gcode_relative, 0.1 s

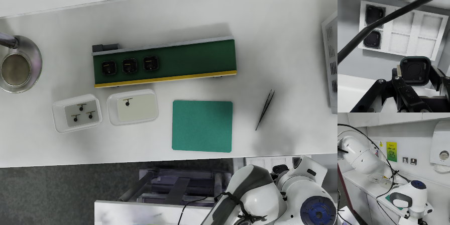R 344 -419 11, 0 -3 -100, -24 97 -3, 47. Camera 549 -210 917, -1 17 -99, 0 -99 -17

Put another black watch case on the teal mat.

G91 G1 X7.3 Y19.5 Z14.3 A0.0 B0.0 C5.5 S6.2
